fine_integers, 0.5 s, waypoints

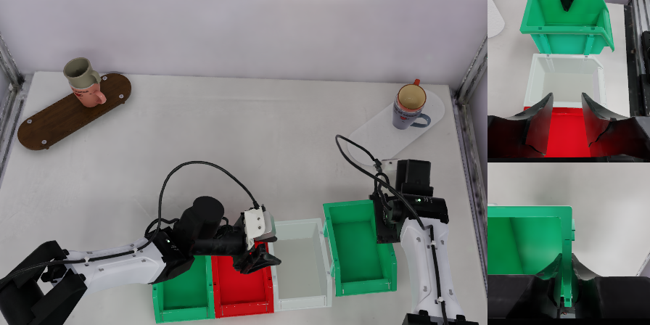R 298 -325 129, 41 6 -91, 14 -99 0, 10. L 253 -102 133, 16 -93 -33, -98 -18 1, 41. Camera -179 -64 1196, 51 2 -86, 5 -100 0
29798,-32513,12919,-30310,-2114,-6602,981,25341,-10197,13348,16029,-13329,11310,4120

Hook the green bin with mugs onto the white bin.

29839,-32743,11545,-30200,-2079,-6527,0,25368,-10202,13371,16029,-13329,11311,4172
